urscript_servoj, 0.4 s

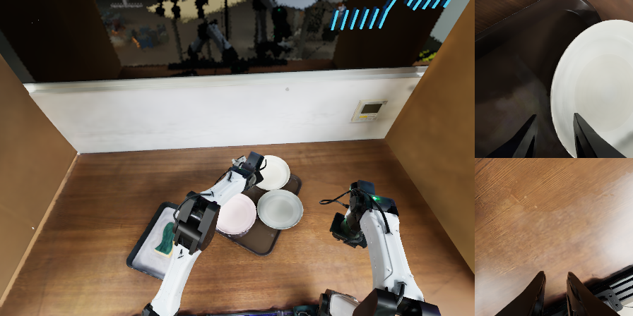R joints -19 71 60 -75 2 17, 195 -318 151, 6 -5 -100, -57 -82 1, 19. L joints -34 137 112 -30 -8 -55, 511 -67 55, 53 -19 -82, 30 -87 39, 31. Camera -69 26 889, 65 -3 -76, -6 -100 -1
servoj([-0.3370, 1.2376, 1.0387, -1.3070, 0.0284, 0.2966]) # right
rq_move(203) # right
servoj([-0.5989, 2.3992, 1.9583, -0.5242, -0.1429, -0.9653]) # left
rq_move(171) # left

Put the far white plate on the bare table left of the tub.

rq_move(201) # right
servoj([-0.5878, 2.4695, 2.0142, -0.5056, -0.1229, -0.9539]) # left
rq_move(173) # left
